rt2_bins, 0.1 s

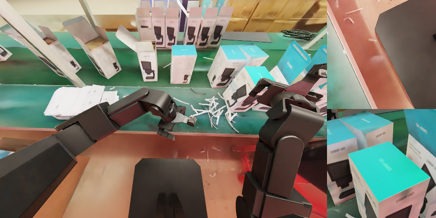R 472 -361 326, 85 -46 -26, -47 -88 1, 99. L 374 -29 164, -21 -42 -88, -90 44 0, 99. Base. Camera 218 25 600, 50 2 -86, 1 -100 -1

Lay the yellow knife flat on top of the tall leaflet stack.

0 128 128 128 128 128 128 1 128 128 128 128 128 128 2 132 129 128
